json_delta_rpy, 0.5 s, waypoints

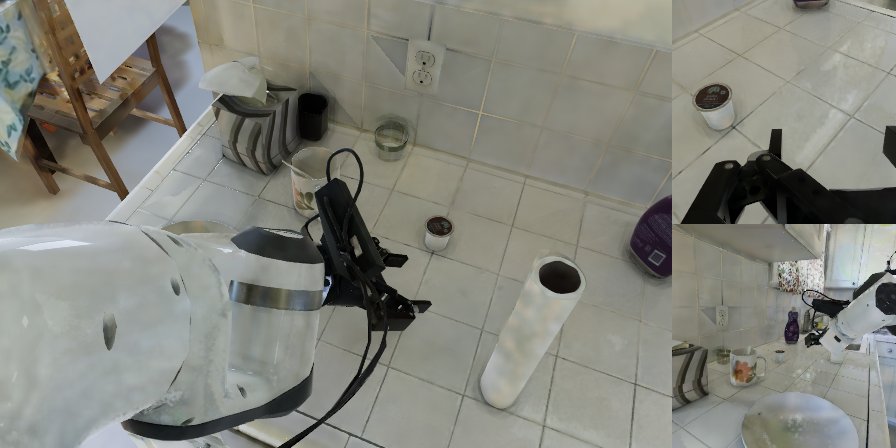R 604 -129 102, 56 -65 -51, -76 -64 -2, 75. Camera 160 -187 760, 59 23 -77, 36 -93 0

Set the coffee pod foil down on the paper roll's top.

{"arm": {"position": {"x": 125.0, "y": 17.1, "z": -34.0}, "rotation": {"roll": 1.3, "pitch": 2.4, "yaw": 21.2}, "grip": 0.78}}
